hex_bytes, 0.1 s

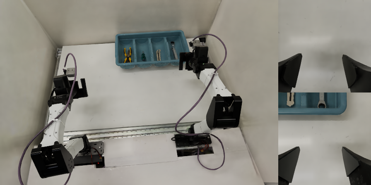R 284 795 617, -5 62 78, 100 -1 7, 84. L -357 815 446, -8 68 73, 99 0 11, 84. Camera 979, -1 88 47, 100 1 0

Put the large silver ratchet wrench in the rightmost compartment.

7FB7FC8047F67FA7FA015800800800800800800000
